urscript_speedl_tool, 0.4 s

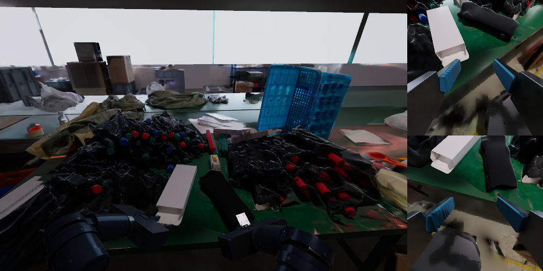R 96 512 354, -23 76 60, 94 0 35, 67. L -132 513 391, 38 71 60, 84 0 -54, 51. Base. Head 0 26. Camera 669, 0 44 90, 100 0 0

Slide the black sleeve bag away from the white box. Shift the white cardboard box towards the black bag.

speedl(in_tool([0.000, 0.000, 0.000, 0.00, 0.00, 0.00]), a=5) # right
rq_move(71) # right
speedl(in_tool([0.000, 0.000, 0.000, 0.00, 0.00, 0.00]), a=5) # left
rq_move(115) # left
set_base([0.038, 0.032, -0.034])
set_head([0.00, 0.00])
